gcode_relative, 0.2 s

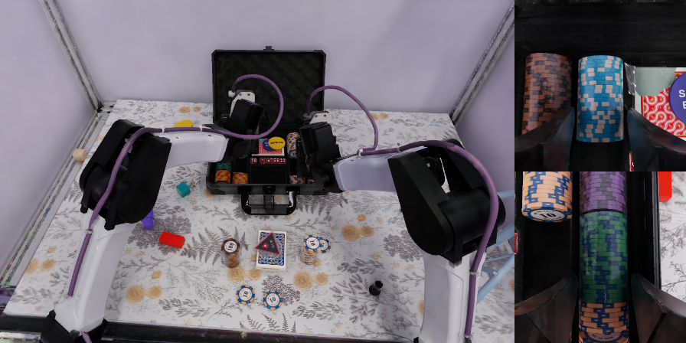R 486 -125 46, 82 -1 -57, 6 -99 10, 46. L 546 74 54, 83 7 -55, 7 -100 -2, 45. Camera -112 -12 712, 65 4 -76, 7 -100 0

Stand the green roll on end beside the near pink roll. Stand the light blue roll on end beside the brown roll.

T1 G91 G1 X0.3 Y0.2 Z-0.6 A0.0 B0.0 C0.0 S44.5
T2 G91 G1 X-0.3 Y-0.1 Z-0.5 A0.0 B0.0 C0.0 S44.9
